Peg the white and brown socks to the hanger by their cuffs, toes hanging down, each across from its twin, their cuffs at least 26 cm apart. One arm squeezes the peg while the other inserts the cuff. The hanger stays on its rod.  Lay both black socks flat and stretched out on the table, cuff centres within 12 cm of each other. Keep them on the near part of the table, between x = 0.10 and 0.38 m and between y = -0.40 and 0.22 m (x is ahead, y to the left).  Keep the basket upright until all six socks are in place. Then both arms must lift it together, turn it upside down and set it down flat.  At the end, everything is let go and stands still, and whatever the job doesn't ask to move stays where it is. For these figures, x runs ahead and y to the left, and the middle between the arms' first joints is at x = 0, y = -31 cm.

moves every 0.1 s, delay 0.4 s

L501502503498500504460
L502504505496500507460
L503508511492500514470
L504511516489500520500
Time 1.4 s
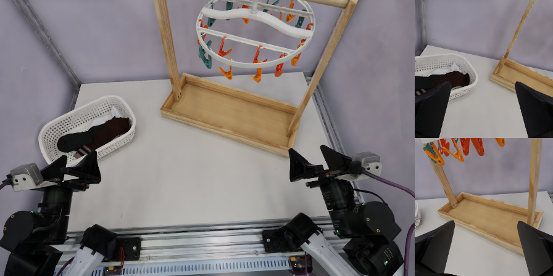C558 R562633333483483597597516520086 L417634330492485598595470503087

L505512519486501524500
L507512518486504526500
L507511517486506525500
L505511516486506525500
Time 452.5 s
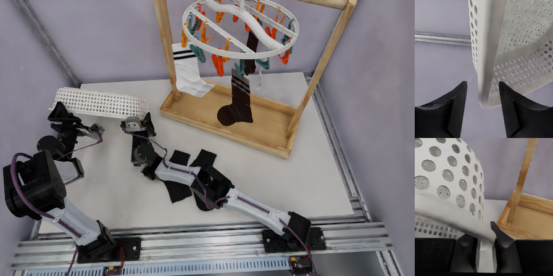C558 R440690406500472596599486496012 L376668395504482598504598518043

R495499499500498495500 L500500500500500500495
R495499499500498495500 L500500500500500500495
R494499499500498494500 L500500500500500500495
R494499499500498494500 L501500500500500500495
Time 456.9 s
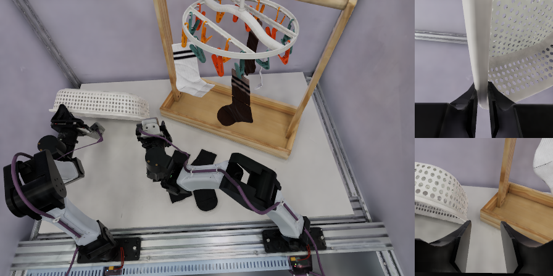C558 R457667379486490599599496514040 L375669396502483599504599517012

R497551498493501489500
R498547499494502489500
R500535499495502492500
R502517500498502496500
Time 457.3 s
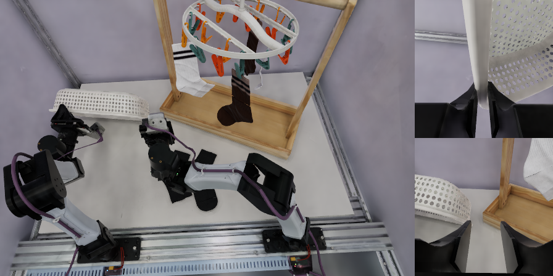C558 R459661377484492598599501516040 L375669396502483599504599517012

R503502500
R503494501
R502493501
R501493501
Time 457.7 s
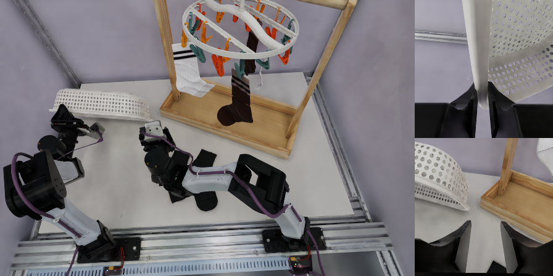C558 R458674376482499598598492517040 L375669396502483599504599517012

R501493501
R500494501
R500495500
R500496500
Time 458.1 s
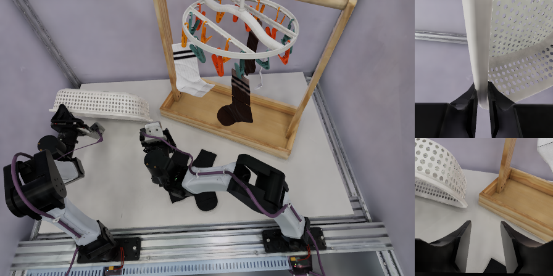C558 R458676376483500599598490516040 L375669396502483599504599517012

R500496500
R500497500
R500498500
R500498500
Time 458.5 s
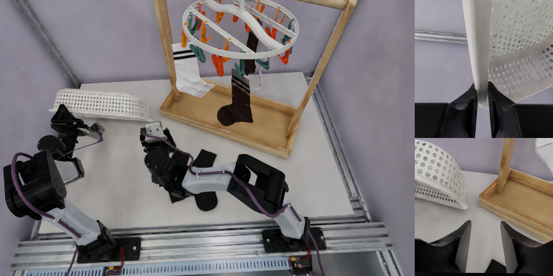C558 R458676376484499599598491516040 L375669396502483599504599517012

R500498500
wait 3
L499502497
L499503495499500500500
L498508489497500500500
L497512483496500500500
L498517478494501500500
L497520476493501500500
L498520477493502501500
L498520479493502501500
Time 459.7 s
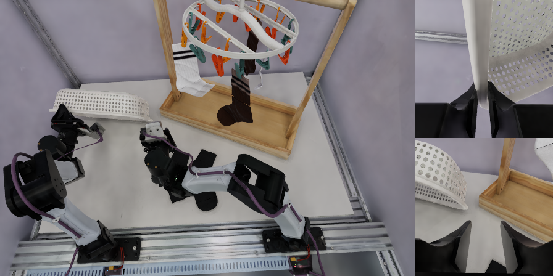C558 R459675376484499599598491516040 L376669395502483599504599517012

L499519482493501500500
L499519484493501500500
L500520486493501499500
L499522486493501499500
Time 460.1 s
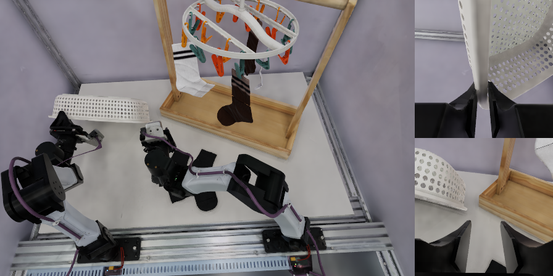C558 R459675376484499599598491516040 L375673390503487599504599513013

L498524486492500499500
L499523487492500499508
L499524488492500498500
L498526487491500498500
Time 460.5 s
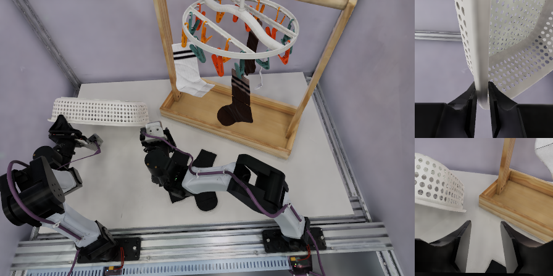C558 R459675376484499599598491516040 L375674387504488599502599512014

L498525489492500498500
L499523490492500498500
L500521492493500497508
L500521493493500497500
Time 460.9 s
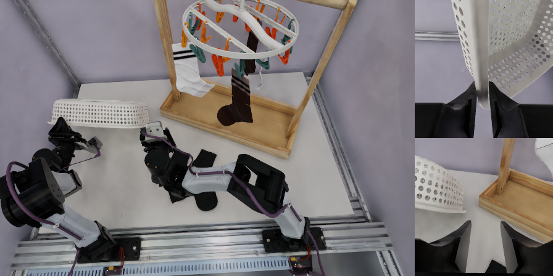C558 R459675376484499599598491516040 L375675385505489599501599511015

L500521493493500497500
L500521493493500497500
L500519494493500497500
L502516497494501497500
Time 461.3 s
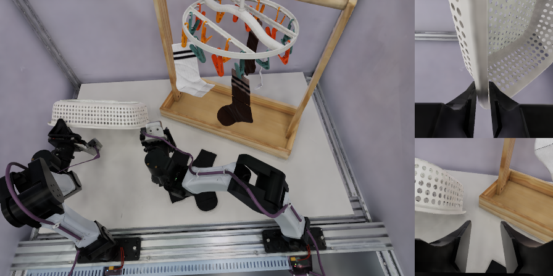C558 R459675376484499599598492516040 L374676384505490599501600510016

L502514499495501497508
L502512500496501497500
L501511500496500497500
L501509501497500497500
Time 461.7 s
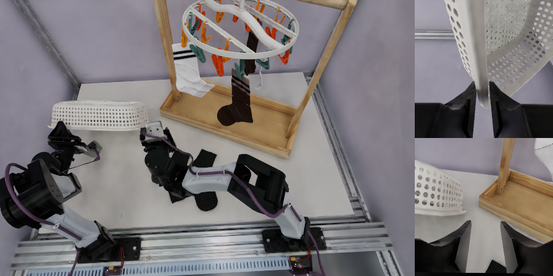C558 R459675376484499599598492516040 L374677383504492600500600508017

L500507501498500497500
L500505501498500498508
L499504500
L499503500
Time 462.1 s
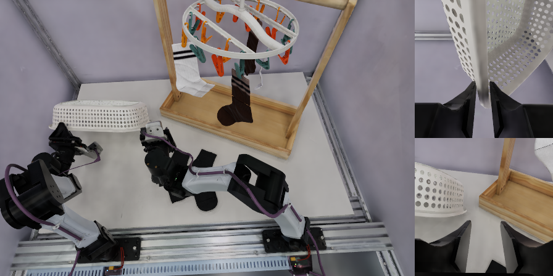C558 R459675376484499599598492516040 L374679382505494600501600506018

hold
L499497500
L500497500502499500508
L499496500
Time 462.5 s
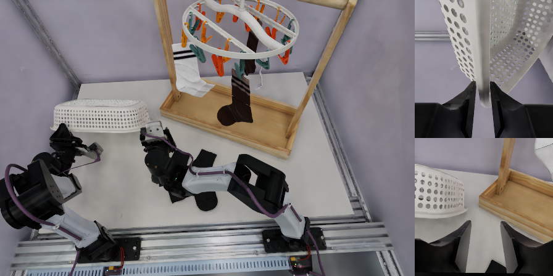C558 R459675376484499599598491516040 L374681382505496600503600504019

L499497500
L498495500
L498493500
L498493500
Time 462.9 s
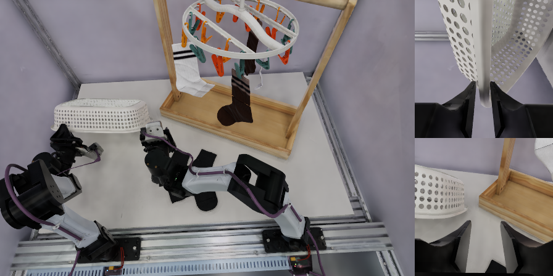C558 R459675376484499599598491516040 L375682382505497600503600502020

L498493500
L499494500
L499497498500500501539
L499501496499500502539
L499508492496500503529
L499510489496500505500
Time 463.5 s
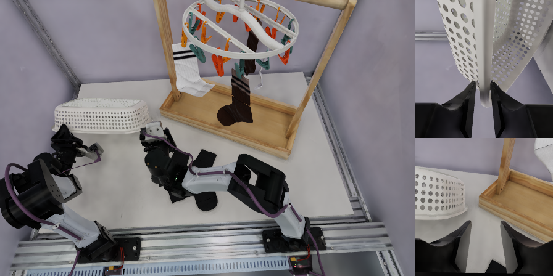C558 R459675376484499599598491516040 L375683382505498600504600502020

L498511487497501506500
L498509486498502507500
L498508488500503508500
L501511489499504508500
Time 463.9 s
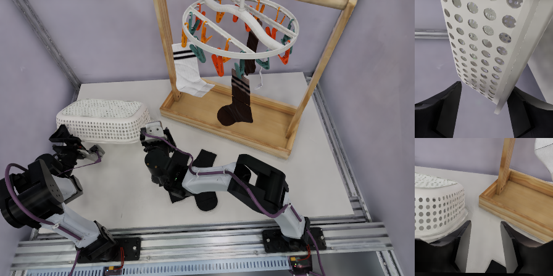C558 R459675376484499599598491516040 L375686381504502600508600498058

L503513490499505508500
L504511491500505509500
L504508493501506509500
L503507494502506510500
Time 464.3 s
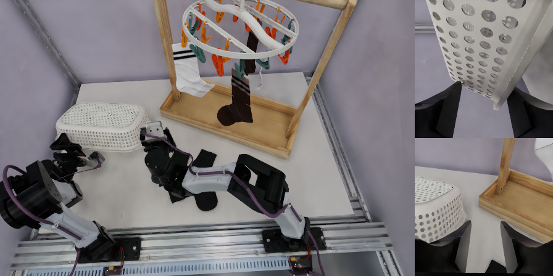C558 R459675376484499599598491516040 L373695375501510599510599490058

L503504495502506511500
L503503496501506511500
L502500496496507511500
L502499496490507511500
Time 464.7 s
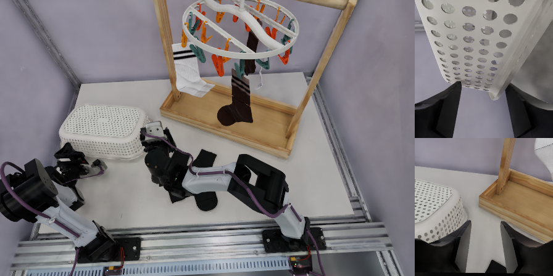C558 R459675376484499599598491516040 L373704371501518598512598482058

L501496494487507510500
L500491494486506509500
L498490490488504506500
L497491485490502502500
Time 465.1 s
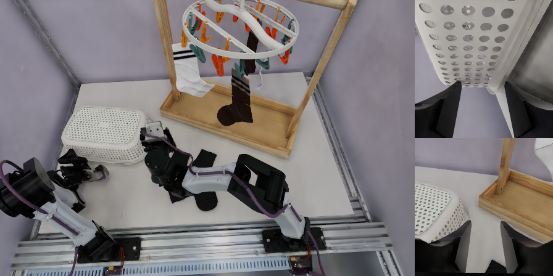C558 R459675376484499599598491516040 L373712368501526597511596474058

L497486482494501500500
L497479484498501500500
L499465487501503500500
L500455490503504499500
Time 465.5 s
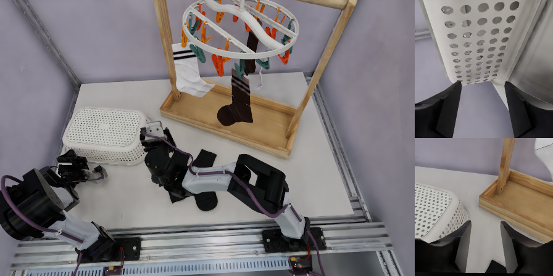C558 R459675376484499599598492516040 L374710365503538593506592462058

L502441494505505499500
L505433496505505498500
L508451498504506498500
L509471499502506498500
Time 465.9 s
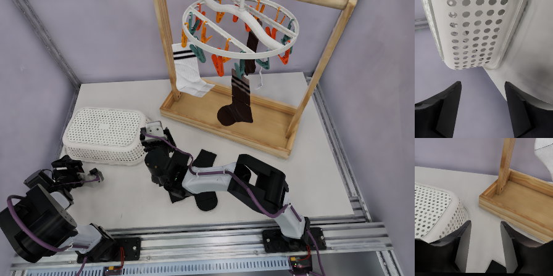C558 R459675376484499599598492516040 L372707358500543590511590457058

L510491500501506497500
L508493501501506498500
L505489503503505500500
L504484505505505502500
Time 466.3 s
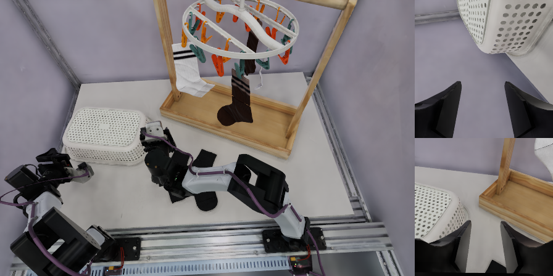C558 R459675376484499599598492516040 L371690356498539592511592461058

L502483505505505503500
L501484505505504504500
L500488503503503504500
L501495502502502503500
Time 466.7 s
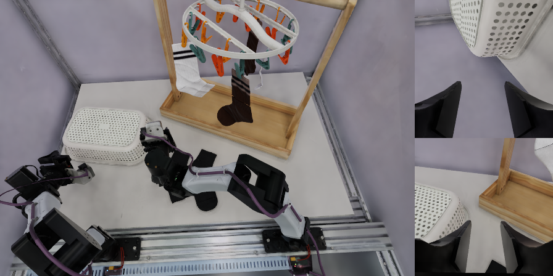C558 R459675376484499599598492516040 L373692355502542591516589458058

hold
hold
hold
hold
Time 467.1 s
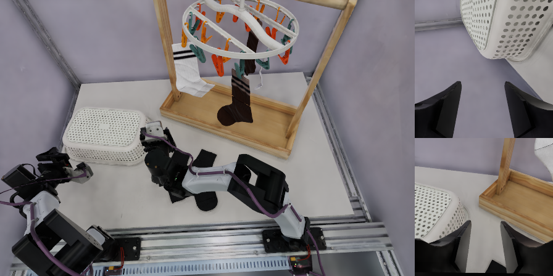C558 R459675376484499599598492516040 L373688356504539592512591461058

hold
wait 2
L499502499
L499503499
L500503499
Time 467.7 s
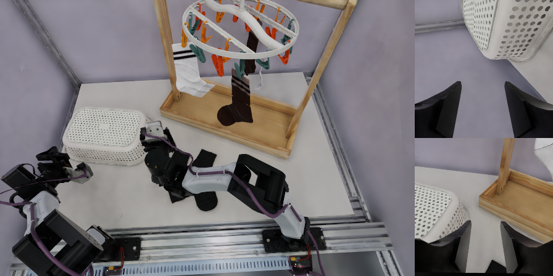C558 R459675376484499599598492516040 L373688357505538592511592462058

L500503499
L500503499
L500502499
L500502499
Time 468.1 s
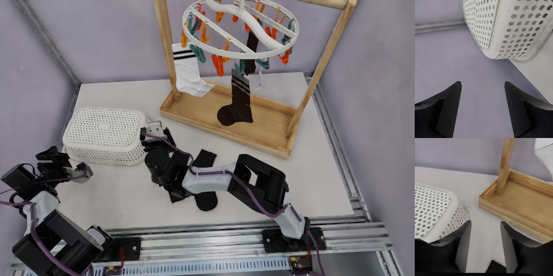C558 R459675376484499599598492516040 L373688357505538593510592462058

L500502499
L500502499
L500502499
L500502499
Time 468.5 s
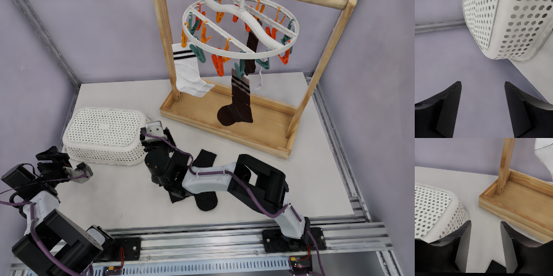C558 R459675376484499599598492516040 L373688357505538593510592462058

L500502499
L500502499
L500502499
hold
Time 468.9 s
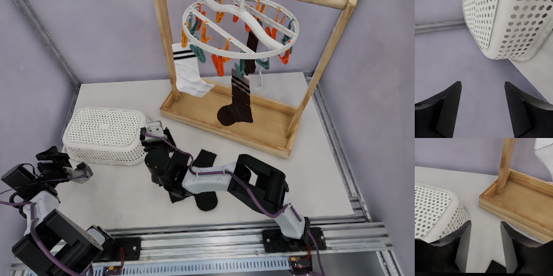C558 R459675376484499599598492516040 L373688357505538593510592462058

hold
hold
hold
hold
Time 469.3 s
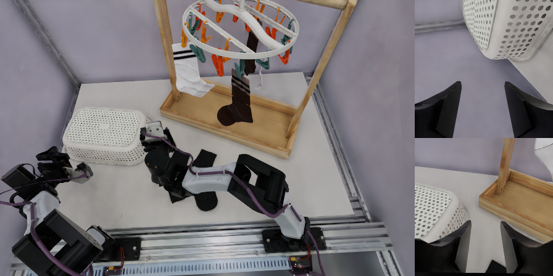C558 R459675376484499599598492516040 L373688357505538592510592462058

done
